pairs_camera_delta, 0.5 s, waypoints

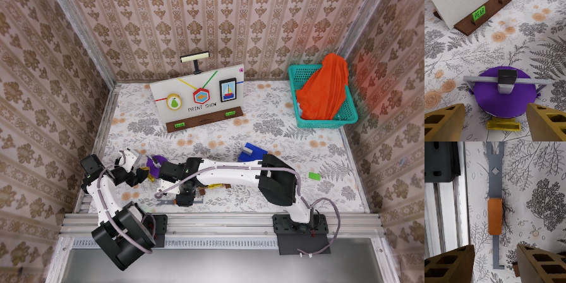R -108 208 890, -22 52 82, 0 -85 53, 37. L -279 92 920, 49 -27 83, 80 51 -31, 54. Camera 949, -3 -49 -87

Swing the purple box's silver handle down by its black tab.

R: position x=+0 y=+0 z=+0 rotation rx=+0.0 ry=+0.1 rz=+0.0 grip=+1 | L: position x=+18 y=-1 z=+8 rotation rx=+4.7 ry=+5.4 rz=+0.8 grip=+1
